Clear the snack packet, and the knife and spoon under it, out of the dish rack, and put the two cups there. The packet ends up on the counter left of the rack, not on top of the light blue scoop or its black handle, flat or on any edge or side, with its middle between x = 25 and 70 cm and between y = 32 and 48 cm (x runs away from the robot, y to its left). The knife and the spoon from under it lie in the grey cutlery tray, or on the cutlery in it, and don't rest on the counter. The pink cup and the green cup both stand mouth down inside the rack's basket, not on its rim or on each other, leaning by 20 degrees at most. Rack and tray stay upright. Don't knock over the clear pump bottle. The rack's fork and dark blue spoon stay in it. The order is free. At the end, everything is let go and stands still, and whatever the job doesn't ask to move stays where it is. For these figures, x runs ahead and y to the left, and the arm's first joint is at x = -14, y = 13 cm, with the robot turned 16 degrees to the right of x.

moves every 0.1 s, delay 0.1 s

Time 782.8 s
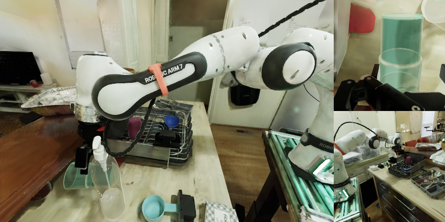C526 R438597332483597485511487401085e568516350

hold
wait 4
R502505501501499501500
R504509502
R504515502502499501500
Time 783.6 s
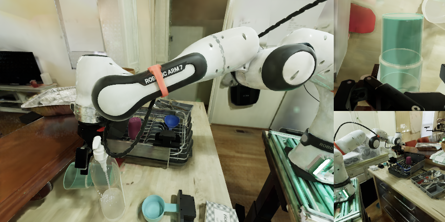C526 R437597332483597486511487401085e568517350

R505519501
R505520500
R503521499
R502520499
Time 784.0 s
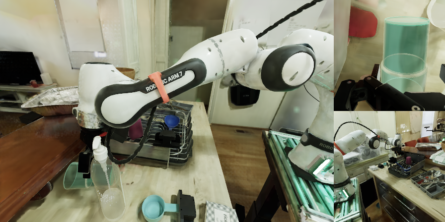C526 R438602333483598487511488401085e568517350

R501519499
R500513499
R499511499
R498509499
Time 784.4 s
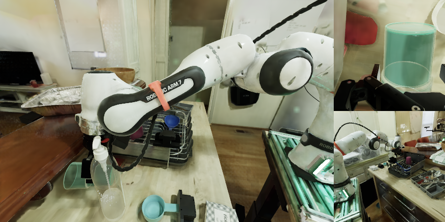C526 R439607333484598487511488401085e568519350

R498509499
R497509499
R497510499
R496510499
